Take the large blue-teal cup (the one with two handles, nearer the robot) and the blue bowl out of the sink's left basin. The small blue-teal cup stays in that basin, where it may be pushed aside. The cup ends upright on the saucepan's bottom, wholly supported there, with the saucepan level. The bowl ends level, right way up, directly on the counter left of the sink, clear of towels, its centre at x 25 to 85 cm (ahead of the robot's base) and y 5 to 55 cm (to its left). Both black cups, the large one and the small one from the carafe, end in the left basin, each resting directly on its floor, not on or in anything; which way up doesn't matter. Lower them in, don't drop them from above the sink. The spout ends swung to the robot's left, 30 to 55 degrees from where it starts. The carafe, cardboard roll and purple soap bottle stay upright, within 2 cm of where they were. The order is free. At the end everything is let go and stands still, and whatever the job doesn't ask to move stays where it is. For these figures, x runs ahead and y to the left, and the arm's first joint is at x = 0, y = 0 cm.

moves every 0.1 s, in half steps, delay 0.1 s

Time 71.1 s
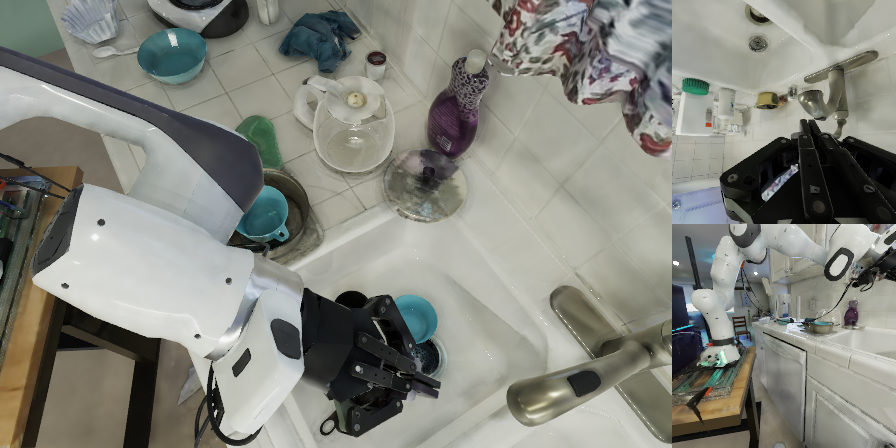C563 R523613265580556478527500596000e369558315

R504502500
R504502500
R504502498
R504502498
R504502498
R504502498
R504500498
R504502498
R504500498
R504500498
R504500498
R504500498
R517512491
R531520484498500496500
R564546465497502492500
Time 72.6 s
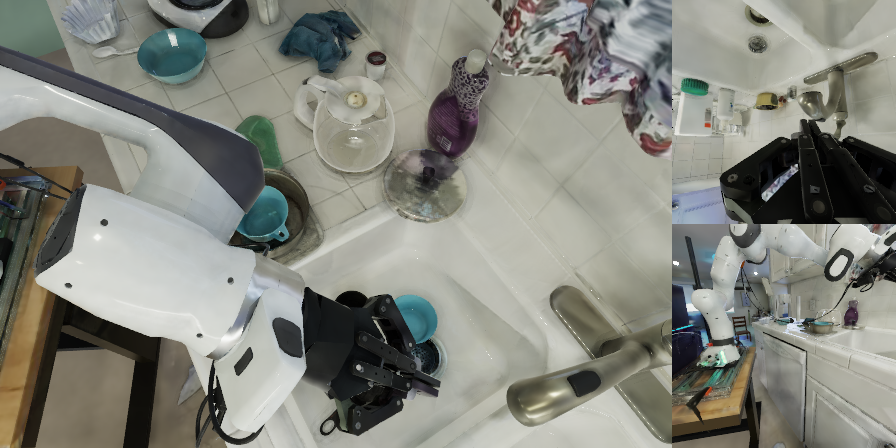C563 R524614265580556478526500596000e371559315

R594566447497504486500
R610574438495504482500
R616572438495504480500
R608558444495502480500
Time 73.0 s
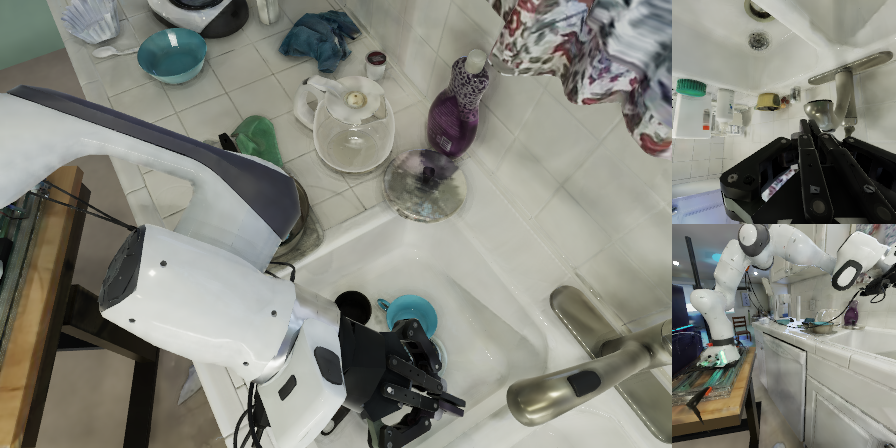C563 R533623260581553476528500596000e379569312

R601540455495502480500
R593524461495500480500
R590514465494500478500
R580508470497500480500
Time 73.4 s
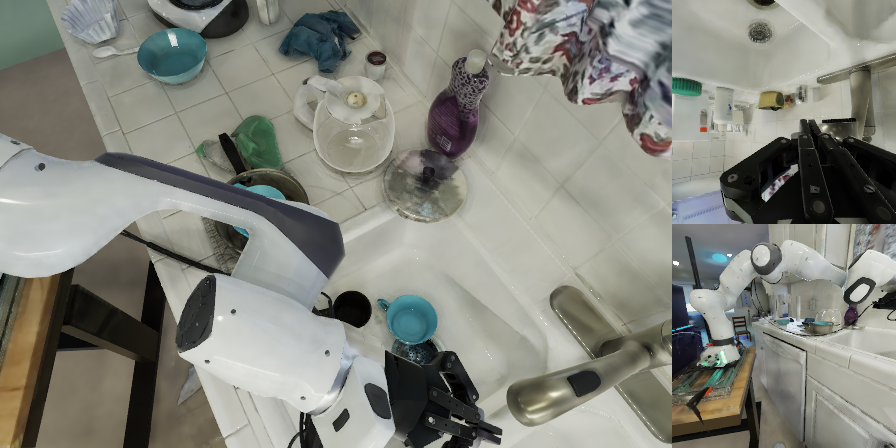C563 R545632254584547474529501596000e389587307

R570508473497500482500
R551502478499500486500
R533496486499500490500
R521492490
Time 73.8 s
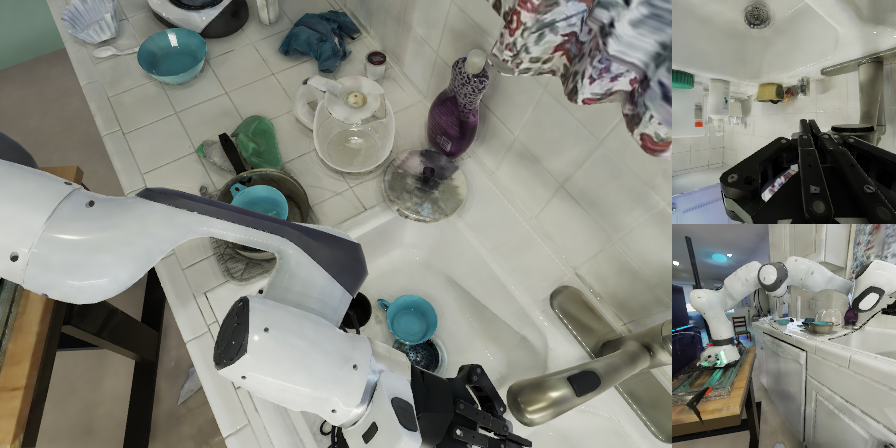C563 R553635252587541474529501596000e394602305

R513488491
R509488491
R505490490
R501496490
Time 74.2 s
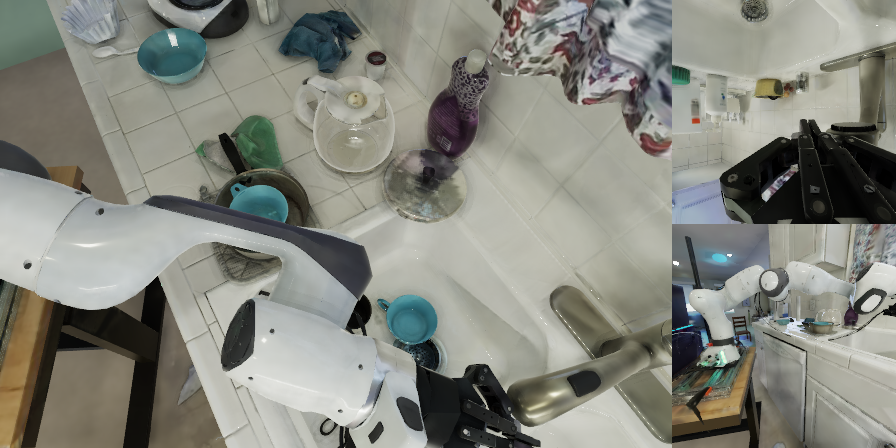C563 R555634252588539474528501596000e394607304

R499500492
R500502496
hold
hold
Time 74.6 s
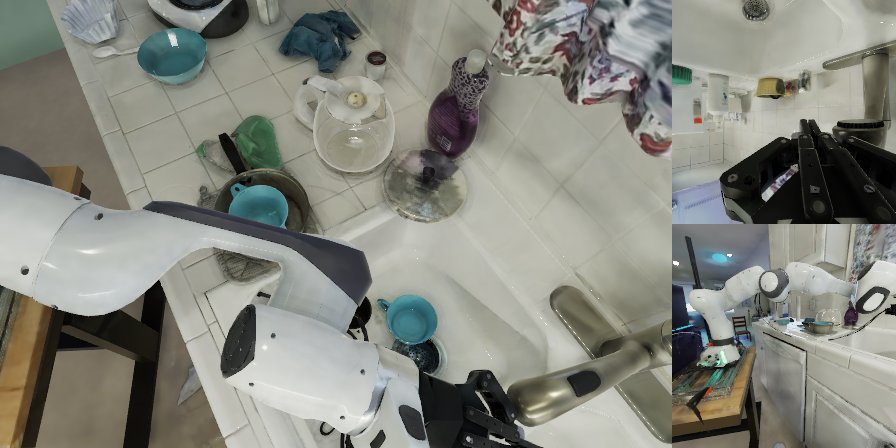C563 R555634250588539474529500596000e394608304

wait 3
R501500508
R503500514
R503500520500498502500
R504500524
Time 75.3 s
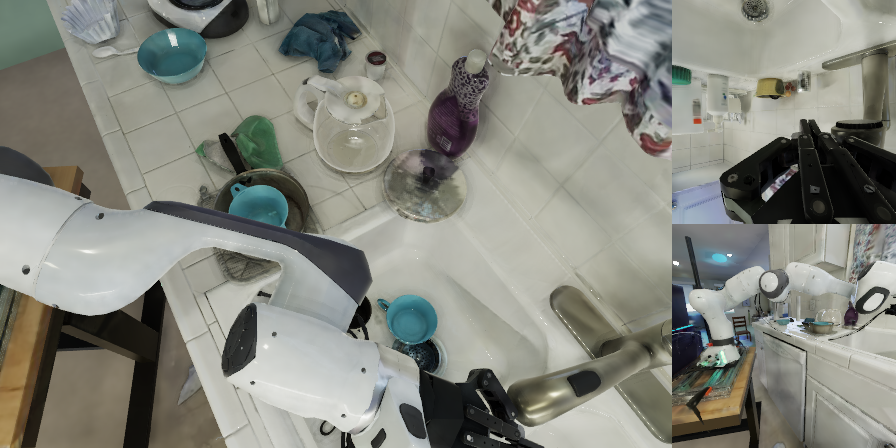C563 R555634251588539474528500596000e394609304

R502500524
R498500524500498500500
R492500527500496500500
R486500531
